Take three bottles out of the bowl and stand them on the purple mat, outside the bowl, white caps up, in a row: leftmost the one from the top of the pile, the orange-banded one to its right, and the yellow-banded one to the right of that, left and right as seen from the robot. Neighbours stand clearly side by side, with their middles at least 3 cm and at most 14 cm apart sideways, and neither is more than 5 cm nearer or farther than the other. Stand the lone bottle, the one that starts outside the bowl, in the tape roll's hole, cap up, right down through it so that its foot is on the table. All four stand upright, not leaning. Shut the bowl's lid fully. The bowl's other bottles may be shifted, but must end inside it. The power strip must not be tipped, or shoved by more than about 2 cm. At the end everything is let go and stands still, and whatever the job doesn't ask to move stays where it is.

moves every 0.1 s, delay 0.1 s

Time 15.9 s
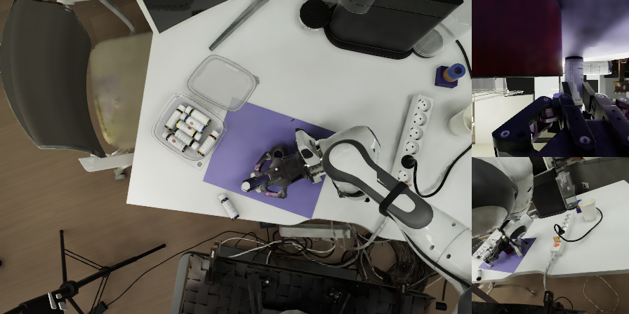C583 R503775265412534467534498406021e606682200

R505504509503499499490
R505504509503500498490
R505504509503500498490
R505504509503501498490
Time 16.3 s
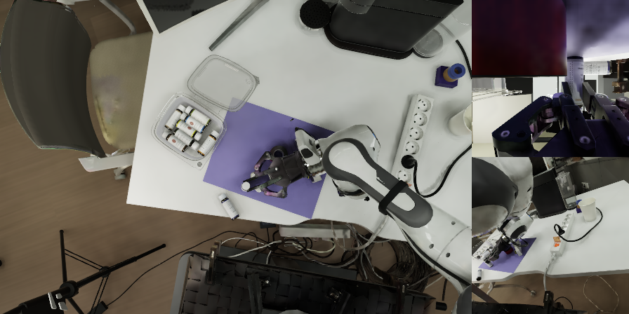C583 R503775265412534466535498406021e606682200

R505504509503501498490
R505504509502501498490
R505504509502501498490
R505504509502501498490
R502503504502501498490
R499501499502501498490
R499501499502501498526
R499501499502501498526
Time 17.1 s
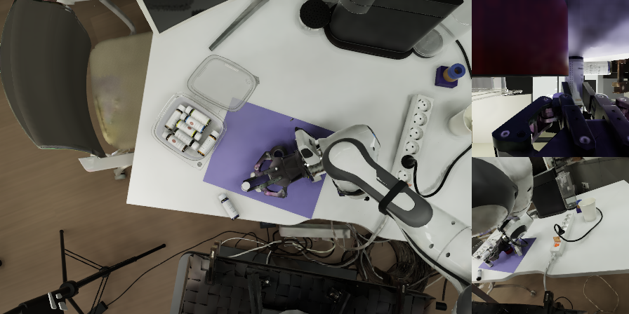C583 R503775265412534466535499406021e606682200

R499501499502501498525
R499498498502500498515
R499496497502500499506
R500496497
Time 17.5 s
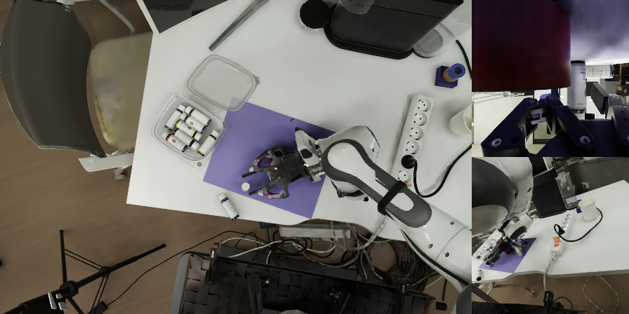C583 R502777265412535468534499406047e605682200

R501496497
R502496498
R502496500
R501497501
